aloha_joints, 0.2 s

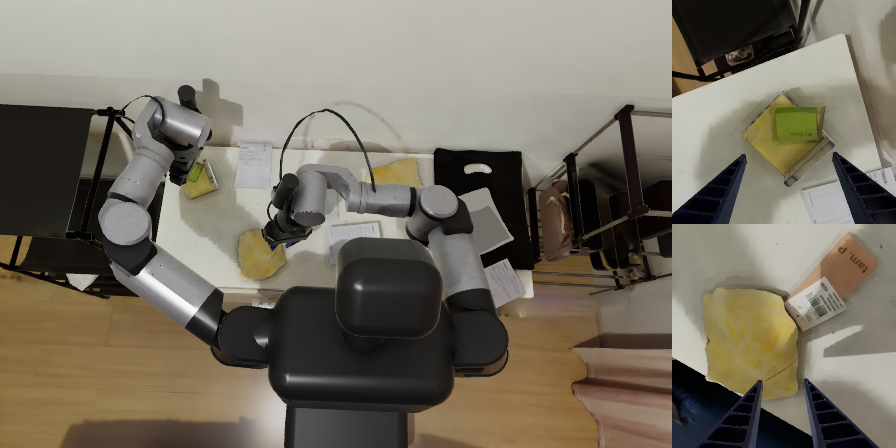R joints -92 -10 64 -82 -88 77 -20, 248 196 48, -11 35 -93, 29 -88 -37, 38. L joints -95 82 -89 -76 95 81 0, 442 442 97, 8 24 -97, 95 -32 0, 79. Camera -40 56 1189, 30 0 -96, 3 -100 1
[-1.655, 1.431, -1.557, -1.333, 1.661, 1.416, 0.003, 0.77, -1.613, -0.182, 1.110, -1.425, -1.530, 1.338, -0.351, 0.36]

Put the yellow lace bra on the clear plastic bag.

[-1.655, 1.431, -1.557, -1.333, 1.661, 1.416, 0.003, 0.78, -1.570, -0.165, 1.151, -1.401, -1.498, 1.300, -0.372, 0.35]
